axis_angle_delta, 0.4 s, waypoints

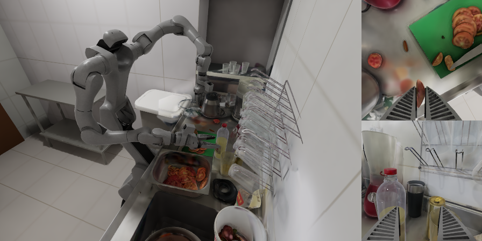R 577 -11 201, 86 46 -22, 48 -87 6, 74. L 390 339 221, -2 1 -100, -50 -87 0, 16. Camera 656 -802 878, -28 77 -56, 94 34 0

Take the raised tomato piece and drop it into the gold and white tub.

right position: -13.5 16.4 1.0; rotation: 0.08 0.00 1.00 18.7; gripper: 7.5
left position: 0.0 0.1 0.0; gripper: 1.5
